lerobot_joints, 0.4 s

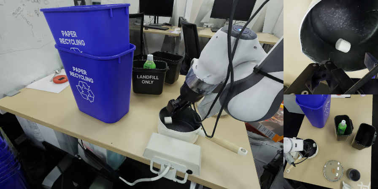R joints 44 21 -30 -146 -4 185 27, 535 100 96, 40 -6 -92, 12 99 -2, 57. Camera 258 506 468, 65 -54 -54, -63 -78 2
{"j1.pos": 44.4, "j2.pos": 20.6, "j3.pos": -30.4, "j4.pos": -145.9, "j5.pos": -3.6, "j6.pos": 184.8, "j7.pos": 27.2, "grip.pos": 64}

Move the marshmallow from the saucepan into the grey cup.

{"j1.pos": 45.7, "j2.pos": 19.7, "j3.pos": -31.9, "j4.pos": -148.0, "j5.pos": -5.1, "j6.pos": 186.7, "j7.pos": 29.0, "grip.pos": 63}
